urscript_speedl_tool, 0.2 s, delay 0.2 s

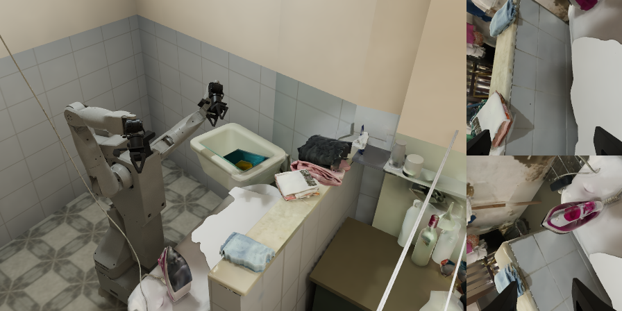R -413 1071 1454, 17 63 -76, -13 77 62, 40. L -82 1057 1860, 7 45 -89, -54 77 35, 75. Base. Camera 1572, 0 56 83, 100 0 0

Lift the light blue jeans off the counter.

speedl(in_tool([0.000, 0.000, 0.000, 0.00, 0.00, 0.00]), a=5) # right
rq_move(139) # right
speedl(in_tool([0.000, 0.000, 0.000, 0.00, 0.00, 0.00]), a=5) # left
rq_move(39) # left
set_base([0.048, 0.013, 0.00])
